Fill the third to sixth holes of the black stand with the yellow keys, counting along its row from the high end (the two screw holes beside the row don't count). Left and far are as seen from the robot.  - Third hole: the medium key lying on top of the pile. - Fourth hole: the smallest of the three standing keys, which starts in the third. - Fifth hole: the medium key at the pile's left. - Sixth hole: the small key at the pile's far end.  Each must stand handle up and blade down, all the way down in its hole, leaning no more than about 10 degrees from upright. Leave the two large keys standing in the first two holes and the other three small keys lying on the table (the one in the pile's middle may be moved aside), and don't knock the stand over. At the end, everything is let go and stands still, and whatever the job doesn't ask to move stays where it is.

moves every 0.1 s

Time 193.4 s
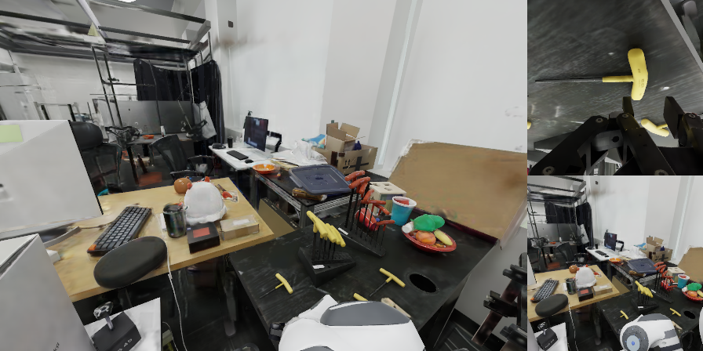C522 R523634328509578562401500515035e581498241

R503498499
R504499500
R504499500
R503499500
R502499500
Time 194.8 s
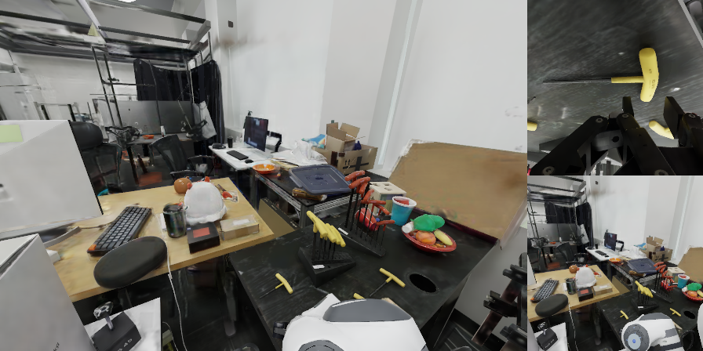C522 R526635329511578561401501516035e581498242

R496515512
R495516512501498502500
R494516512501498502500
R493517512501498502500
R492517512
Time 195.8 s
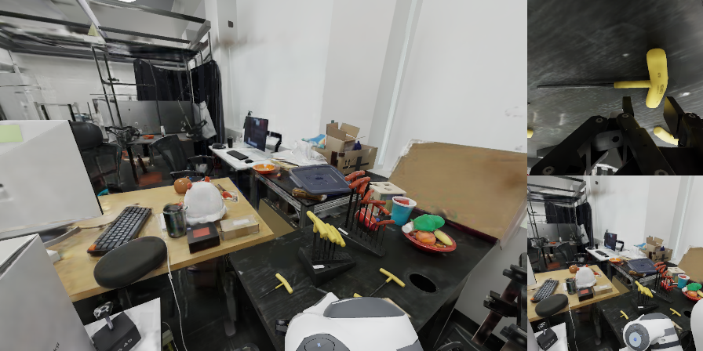C522 R527639332511579561401501516035e580501245

R492509506
R494509506
R495506505
R497503503
R498500501
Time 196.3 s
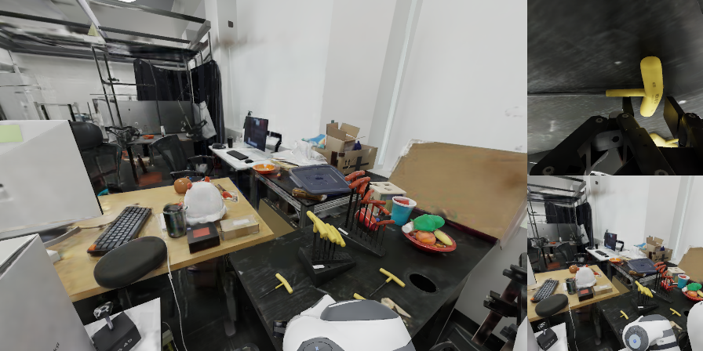C522 R526642333509578562401500514035e579504246

R499498500
R499496500
R500496500
R501497500
R502498499
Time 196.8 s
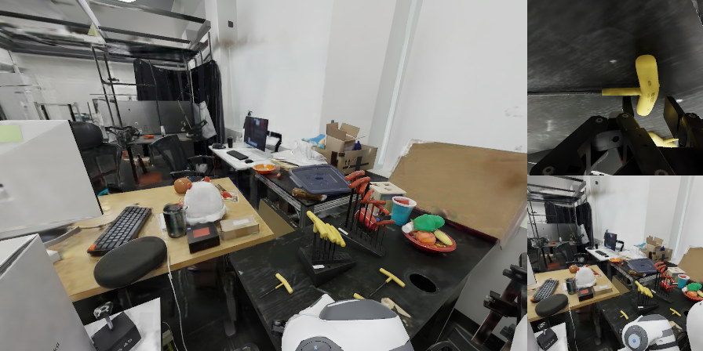C522 R525642334508578562401499514035e579504246

R502498498
R502498498
R502498499
R502498499
R503498500
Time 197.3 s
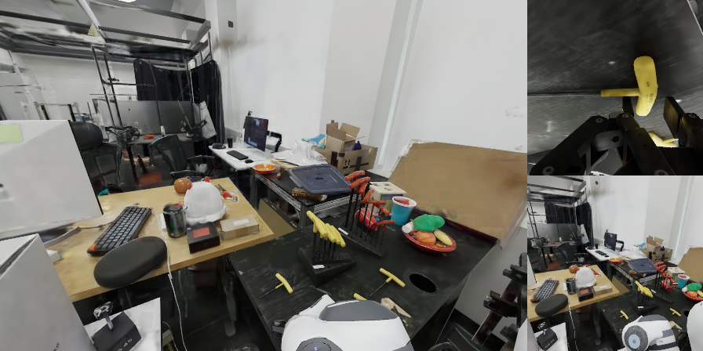C522 R525642333508578562401499514035e579504246

R503499500
R503499500
R502499500
hold
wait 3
R500499499500501500465
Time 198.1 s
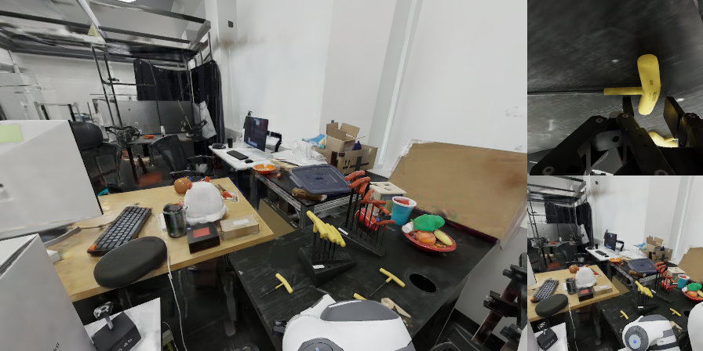C522 R525641334508578562401499515034e579504245

R500499499500501500465
R500499499500500500467
R501500499500500500477
R501500500500500500486
R501500500500500500486
R500500500500500500486
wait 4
R500488500
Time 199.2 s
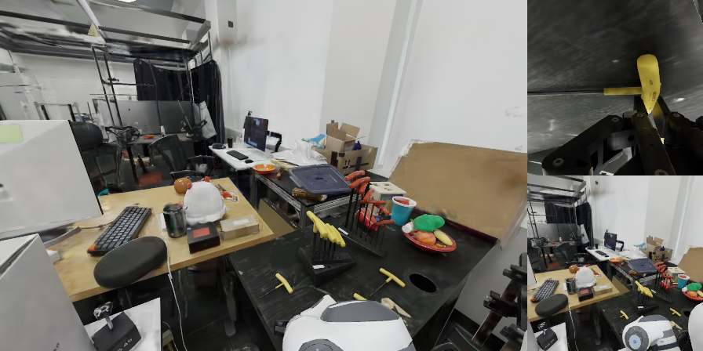C522 R525641334508578562401499515014e580503245

R500477500
R499464503496502500490
R499456506493503499490
R498449513485506499490
R498444519479508499490
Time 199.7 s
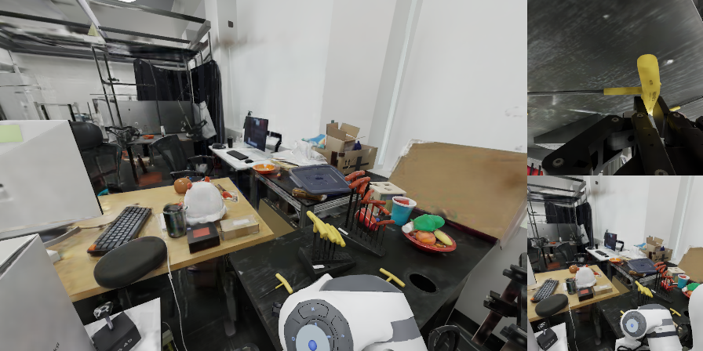C522 R524629337511580559402498520014e579492249

R498442524474509501490
R498441524471509503490
R501442521470507506490
R503443518470506508490
R507446515471504510490
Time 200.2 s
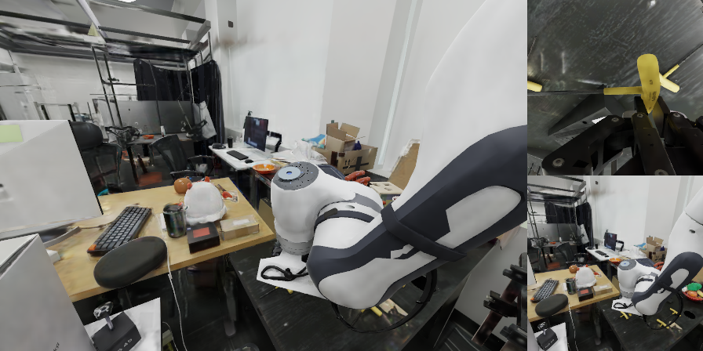C522 R525608349513594530406503533014e582466275

R510448515473503513490
R514450516476503515490
R518453517478502517490
R523456517480502519490
R527459517483502521490
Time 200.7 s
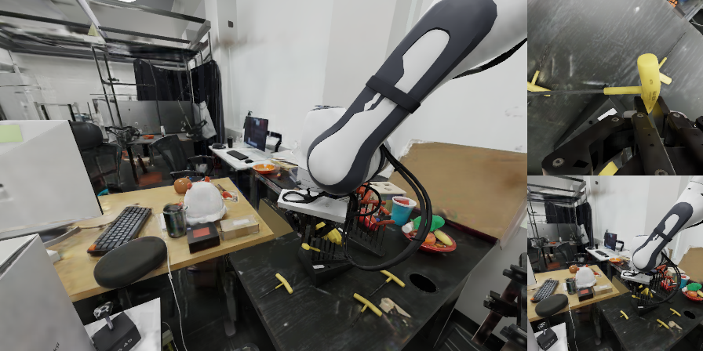C522 R530593356498600503408497539014e595449296

R531463518486502523490
R534467519489503524490
R525476515494502517490
R527482517497503517490
R527486518498503518490
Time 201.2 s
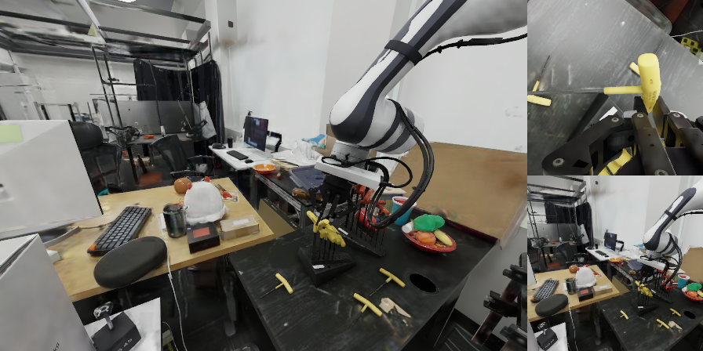C522 R541582363470594486414479546014e614438309

R531491521499505521490
R538494527501506521490
R541499530503508521490
R540502530504508520490
R538507528506509520490
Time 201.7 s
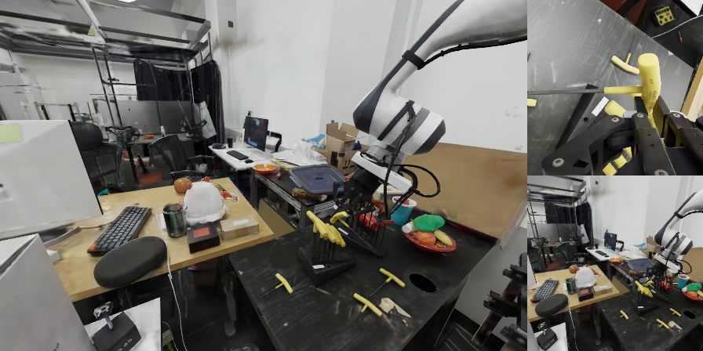C522 R552581370447584489426460553013e624437316

R536511528507509520490
R535517529509511520490e527513532
R534523530510512519490e526519536
R532529530511513518490
R530533530511514517490
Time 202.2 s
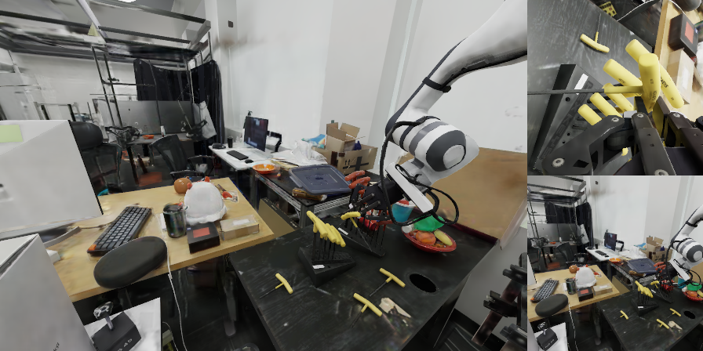C522 R566585381424564508451435558013e634440327

R526535530512515515490
R523536530513516514490
R520537531514517512490
R518538531514518511490
R515538534514518511490
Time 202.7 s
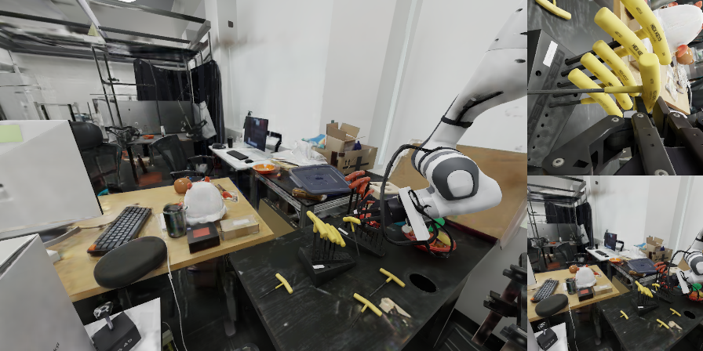C522 R571594390417544534479418553013e639451338

R512537534513517509490
R510533530510513506490
R506532526508510504490
R503529523506507502490
R501526521504506502490
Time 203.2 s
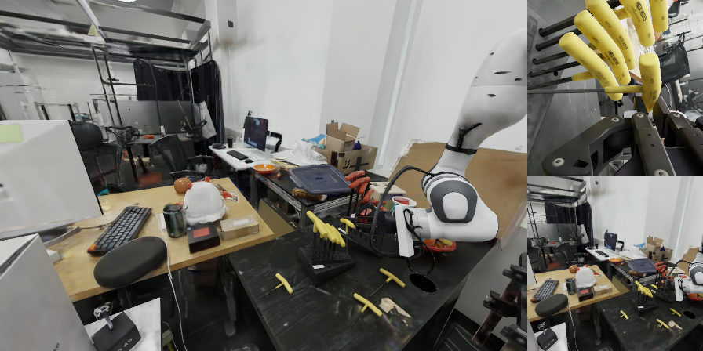C522 R572600398419530550494411545013e640463346

R502524517503505501490
R501523514502504500490
R501522511501503499490
R500522510
R499522509
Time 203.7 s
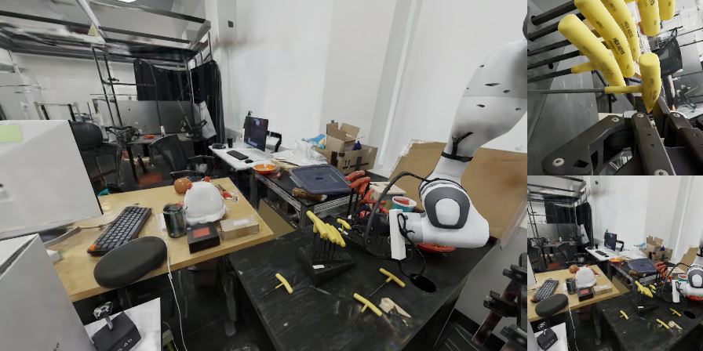C522 R571603401420528553497410543013e639467348

R499522509
R500521507
R501519506
R501518504
R502516503
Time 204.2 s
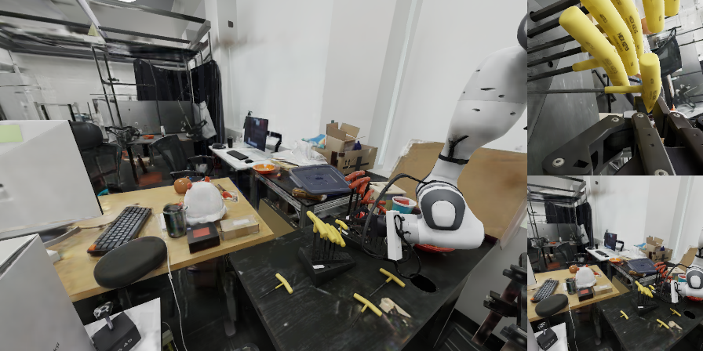C522 R570605402420527553498410543013e639470349

R502516503
R503515503
R502514502
R502511502
R502507502
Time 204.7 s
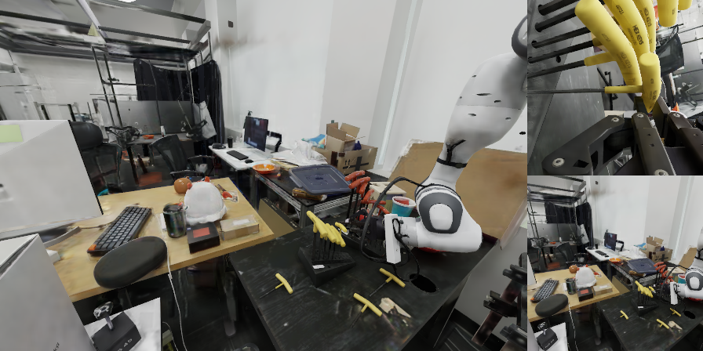C522 R571609403421528554497410543013e639472350

R501503501
hold
R501498500
R501498500
R501498500
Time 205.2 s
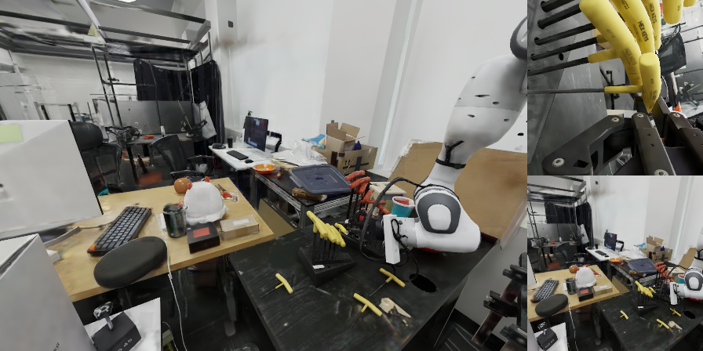C522 R571609403421529554497410543013e639473351

R501498500
R501498499
R500498499
R500498499
R500498499
R498499500
R497500500
R496501501
R495502502
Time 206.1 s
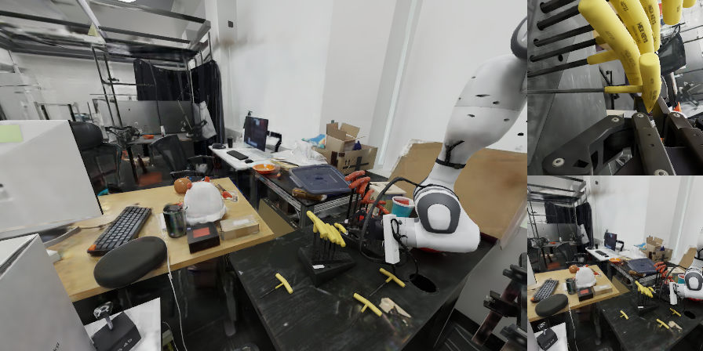C522 R570609403421529554497410543013e639473351

R495503503
R496504503
R496505504
R497506504
R496507504
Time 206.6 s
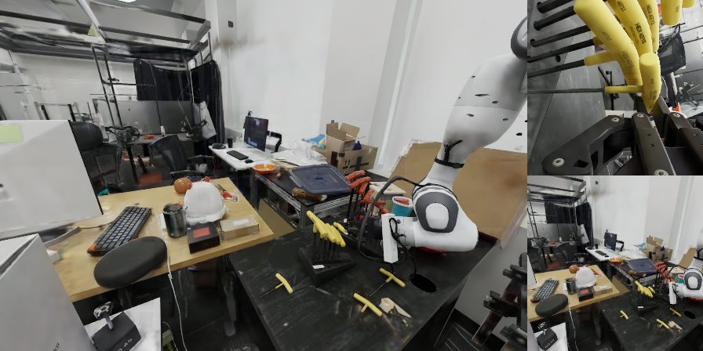C522 R569609404421529554497410543013e639473351

R496508503
R496509503
R496509502
R496509502
R496509502
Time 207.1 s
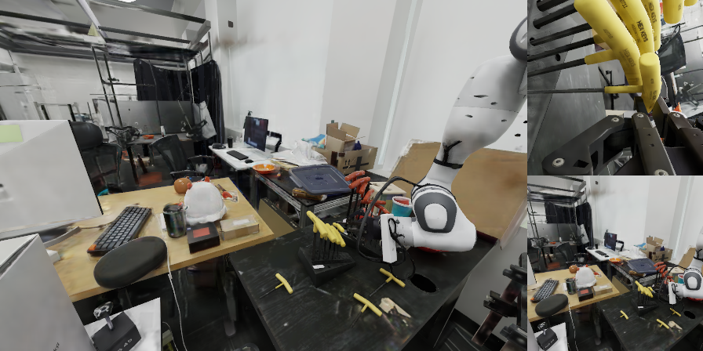C522 R569610404421529554497410543013e639474351

R496509502
R496508503
R496508502
R496508502
R496509501
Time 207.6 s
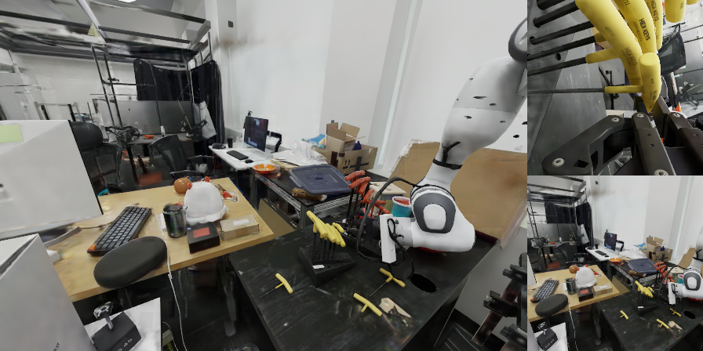C522 R569610405421529554497410543013e639474351

R496509501
R497508500
R497506500
R498505501
R498504501
R498504501
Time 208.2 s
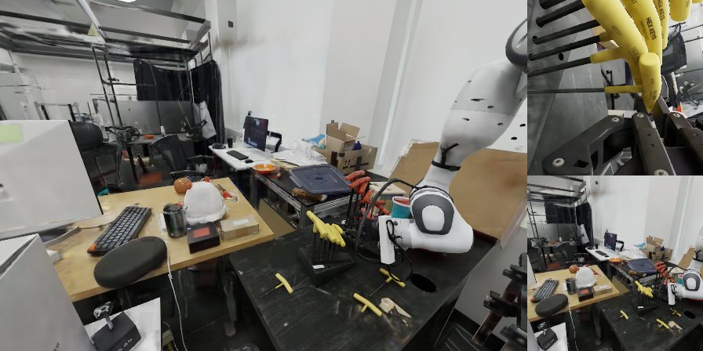C522 R568611405421529554497410543013e638476351

R498504500
R499504500
R500503500
hold
hold
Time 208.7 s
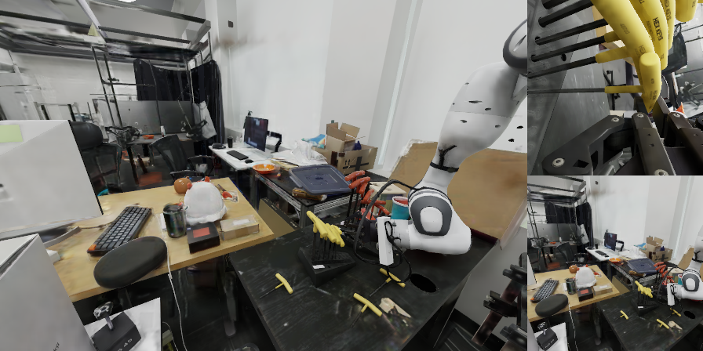C522 R568612405421529554496410543013e638477351

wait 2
R501499499501500500490
R502498497503500501490
R502498495505500501490
R503497493508500502490
R503497492510501502490
R503498491511501502490
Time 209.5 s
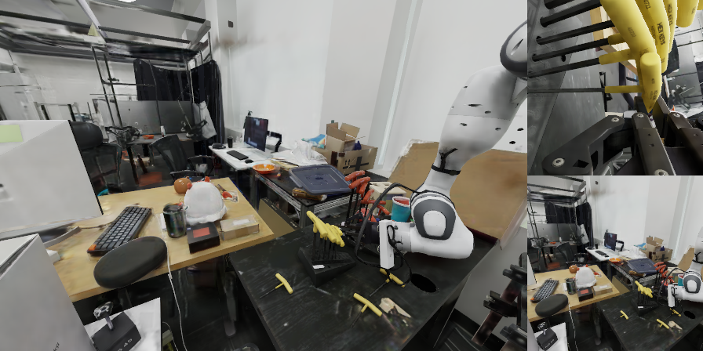C522 R568612404420524555497407537013e637478352

R503499490511501501490
R503500489511501501490
R503501488510501500490
R503502488510501500490
R502504488510501499490
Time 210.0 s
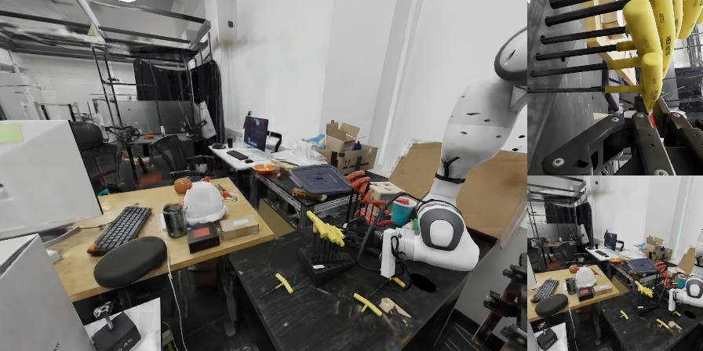C522 R568611401420517557498404527013e637481353

R501505489509501498490
R501506490508501498490
R500507491507501497490
R500506492504501498490
R500505494503501499490
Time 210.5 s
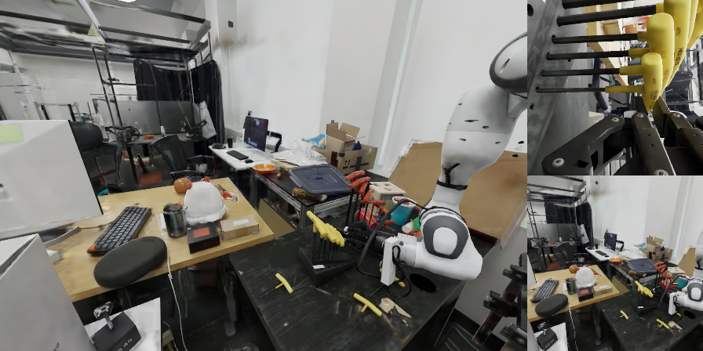C522 R568612399420514559496402518013e637484353

R500504495
R501504495
R501503496
R500503496
R500502497
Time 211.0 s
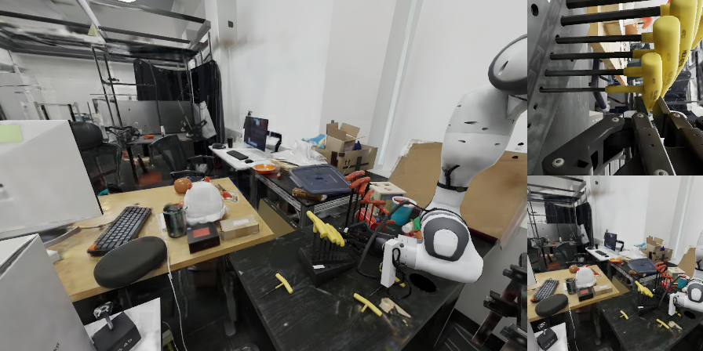C522 R568613398421513559496401516013e637485353

R500502497
R500501498
hold
hold
hold
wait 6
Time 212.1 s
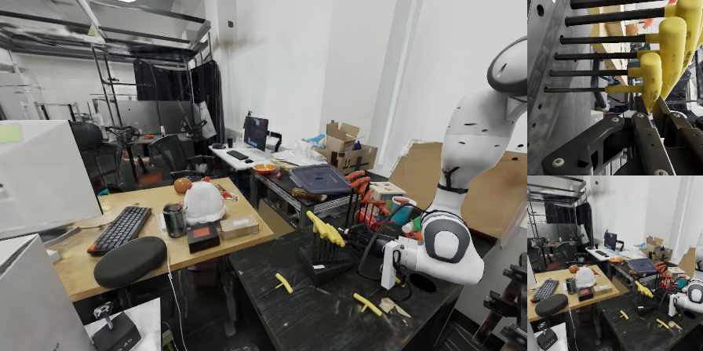C522 R568614397421513560496401516013e637486353

R500498500499500500522
R500498500499500500522
R500498500499500500522
R501498500500500500513
R501498501500500500505
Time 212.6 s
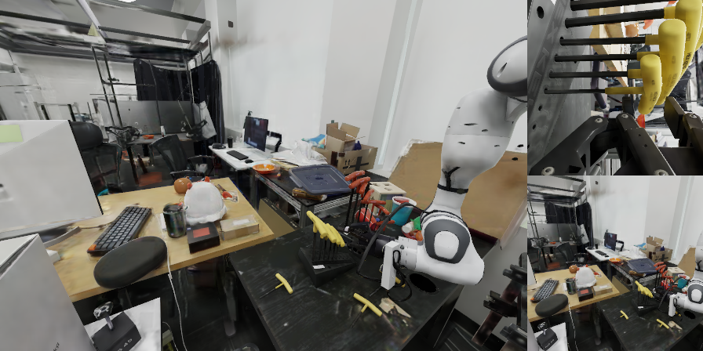C522 R568614397421513560496401516036e637486353

R502498501
R504498502
R506498503
R510498504
R513498505
R516495505497498496500
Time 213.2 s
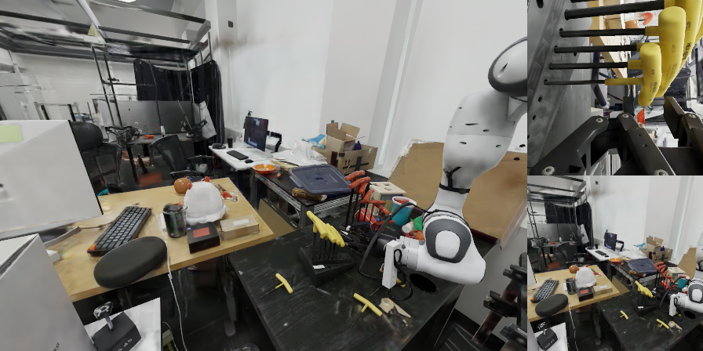C522 R570614398421513560496401516035e638486354

R517491504494496492500
R516484502491494489500
R515476501490493486500
R513471498490493486500
R511469495490493487500
